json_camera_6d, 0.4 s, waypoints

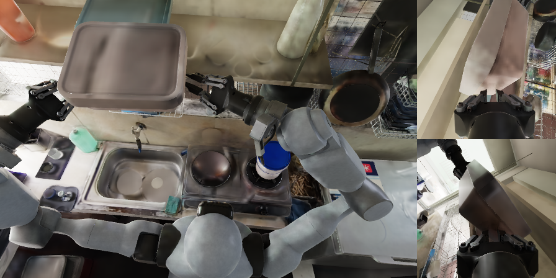R -56 -145 519, -85 -45 25, 26 -79 -56, 20. L -293 -148 515, 60 -70 38, 25 61 75, 19. Camera 1282, 2 -53 -85
{"right": {"position": [-0.056, -0.145, 0.519], "rotation": [-0.453, 0.410, -0.791, 0.256, -0.791, -0.556], "gripper": 0.020}, "left": {"position": [-0.293, -0.148, 0.515], "rotation": [0.762, 0.354, -0.543, 0.248, 0.615, 0.749], "gripper": 0.019}}

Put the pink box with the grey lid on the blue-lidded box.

{"right": {"position": [-0.123, -0.210, 0.496], "rotation": [-0.480, 0.407, -0.778, 0.269, -0.775, -0.571], "gripper": 0.020}, "left": {"position": [-0.344, -0.221, 0.499], "rotation": [0.745, 0.388, -0.543, 0.227, 0.617, 0.753], "gripper": 0.020}}
